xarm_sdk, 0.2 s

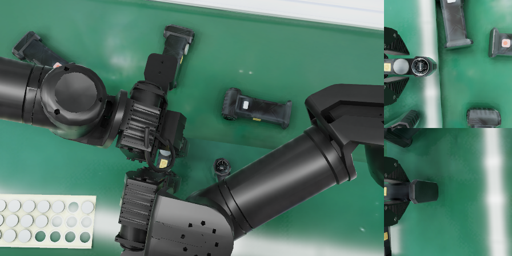R 257 84 67, 34 -2 -94, 6 100 0, 28. L 309 82 90, 0 0 -100, -7 -100 0, 36. Camera 157 6 810, 27 4 -96, 14 -99 0
right.set_servo_cartesian([257.4, 84.3, 66.9, -180.0, 20.0, 176.3])
right.set_gripper_position(223)
left.set_servo_cartesian([309.4, 82.2, 90.4, 180.0, 0.0, -3.8])
left.set_gripper_position(286)

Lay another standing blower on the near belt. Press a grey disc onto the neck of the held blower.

right.set_servo_cartesian([257.4, 84.2, 66.8, -180.0, 20.0, 176.3])
right.set_gripper_position(0)
left.set_servo_cartesian([308.3, 82.8, 96.5, 180.0, 0.0, -3.8])
left.set_gripper_position(290)
